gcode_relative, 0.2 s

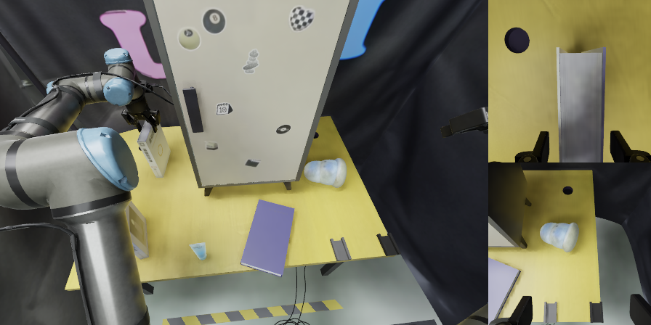R 380 -436 573, 47 0 -88, 1 -100 0, 88. L 814 377 234, 0 0 -100, -12 -99 0, 59. Camera 76 49 915, 61 -6 -79, -10 -100 0

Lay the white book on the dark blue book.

T2 G91 G1 X-0.3 Y-0.2 Z-11.5 A0.0 B0.0 C0.0 S48.2
